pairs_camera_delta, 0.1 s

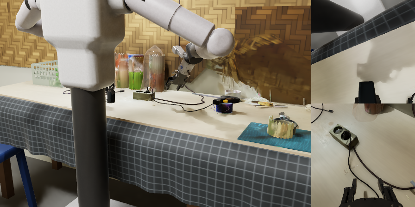R 85 -77 1490, -30 54 79, 94 4 33, 47. L -220 -55 1486, 31 95 8, -54 11 83, 38. Camera 408, 0 -97 -26

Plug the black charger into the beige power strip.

R: position x=-41 y=-6 z=+29 rotation rx=+5.5 ry=-11.7 rz=-2.6 grip=+1 | L: position x=+5 y=-2 z=+6 rotation rx=-9.0 ry=-9.5 rz=-1.1 grip=-38
